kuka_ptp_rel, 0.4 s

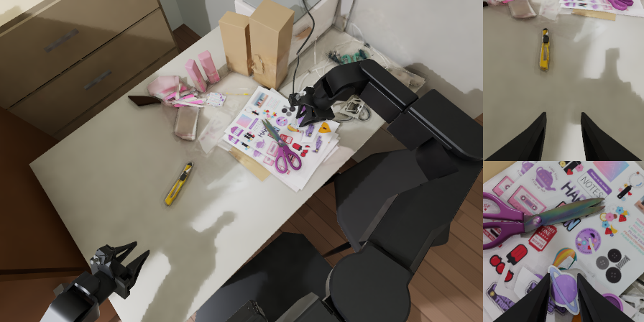R joints -79 79 77 -77 -90 68 64, 497 -441 46, 21 44 -87, 91 -42 1, 29. L joints 76 -64 -72 124 89 -9 -46, 469 129 97, 30 -73 -61, -93 -37 0, 38. Torso joints 220. Base. Camera 260 -96 722, 34 -17 -92, -62 -78 -9

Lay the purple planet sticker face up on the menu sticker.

R: PTP_REL {A1 -0.48, A2 0.14, A3 0.01, A4 0.00, A5 0.05, A6 0.00, A7 -0.34}
R: GRIP(24.2)
L: GRIP(38.5)
